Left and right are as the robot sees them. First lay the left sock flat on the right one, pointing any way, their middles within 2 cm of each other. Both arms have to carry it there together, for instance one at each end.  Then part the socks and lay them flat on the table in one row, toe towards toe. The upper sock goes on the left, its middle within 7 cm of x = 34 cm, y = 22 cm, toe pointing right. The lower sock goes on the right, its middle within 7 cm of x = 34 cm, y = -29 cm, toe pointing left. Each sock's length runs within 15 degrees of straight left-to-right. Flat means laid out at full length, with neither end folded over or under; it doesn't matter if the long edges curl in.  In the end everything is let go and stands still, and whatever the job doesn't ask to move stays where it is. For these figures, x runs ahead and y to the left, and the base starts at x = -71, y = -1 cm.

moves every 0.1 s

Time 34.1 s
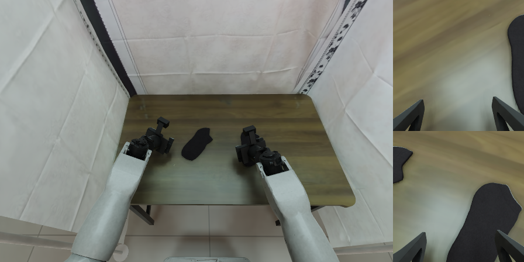C556 R550683355482568572595492531071e579652209 L468686368533567567585510448071e430647225 E500556

R468498498498492500495 L522496513499514500500
R470498498499492500500 L519496513499512500500
R470497499499492500495 L518494515499512500496
R467499498498491500495 L522496514499514500500
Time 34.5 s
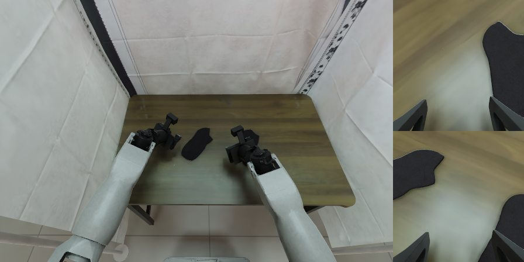C556 R537683353474569567590493542064e580652212 L478685371546568557574507433064e427645234 E500556

R470500498498492500500 L519496513500513500500
R471498499499492500495 L519495515500512500495
R469500498499492500495 L521497514499514500495
R471500498498493499500 L519498513499512501500
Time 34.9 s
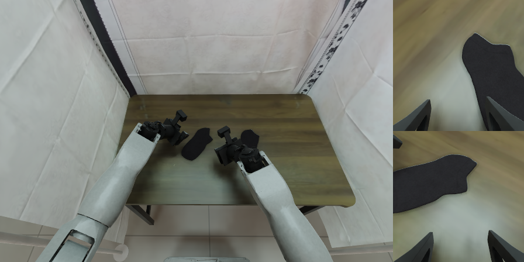C556 R525683352466570562585495553057e580652216 L488685374557569546559505420058e426641245 E500556

R469500498498492500495 L520495515499512500495
R467500498498491500495 L522497515499514500495
R470500499499492500500 L521498514499512500500
R470501500499492499495 L523496516499512500495
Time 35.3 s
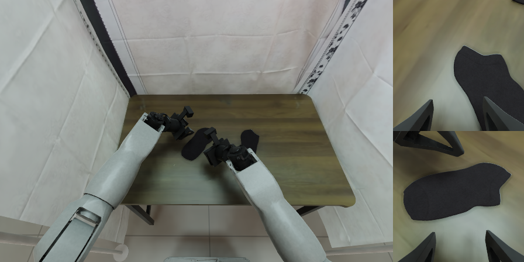C556 R512684350459572556578497562051e579652221 L495685379563570534545503411052e428636257 E500556

R467502499499492499495 L528498514499514500495
R470501499499493500500e489499513 L525499513499513501500
R471501499498493500500 L523497514500511500500
R472504498498493500500 L520499513499511500500
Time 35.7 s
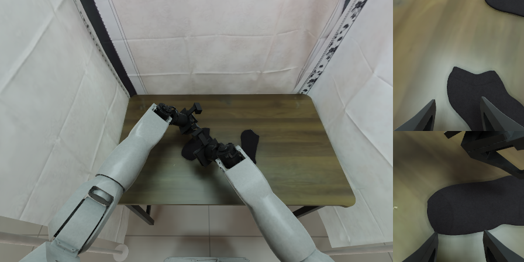C556 R500686349453574549571499570047e576651226 L504686382568570521528501404047e434632268 E500556

R474503499499493500500 L519502511499510500500
R484502502500496500500 L516500508499507500500
R488503502500497500493 L512502507500505500493
R489506500500497500493 L509506504500504500493
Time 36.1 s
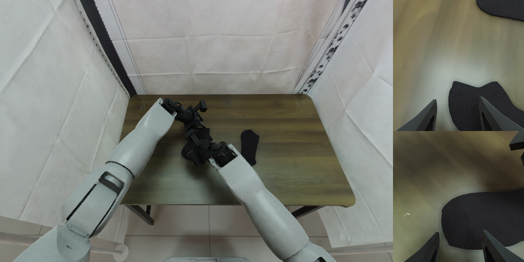C556 R494687349451574545567500574042e574651230 L509687385570570514519500402042e440628275 E500556

R489506500500498500495 L507507503499504500500
R491505500500498500500e491500501 L507505502499503500500
R492504500 L507504503500503500500
R492503500500498500500 L506503503
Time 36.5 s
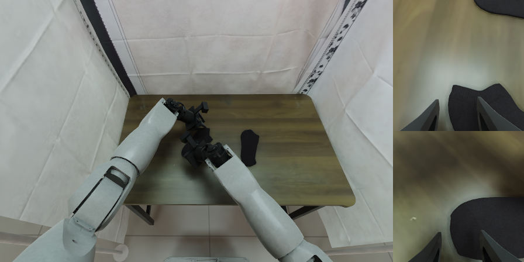C556 R490690348449574543565500576040e572651230 L511689385571570510515499401040e444627278 E500556

R494504500 L506503503500503501500
R495505501500499499500 L506504502500503501500
R496502501 L505502502
R497500501 L504499502
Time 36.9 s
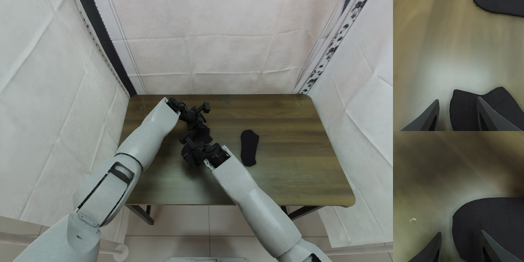C556 R490692348450575542564500576040e571650231 L513690386570570508512499401040e446625280 E500556

R498498502
R499498501
hold
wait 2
R498503501 L500503500
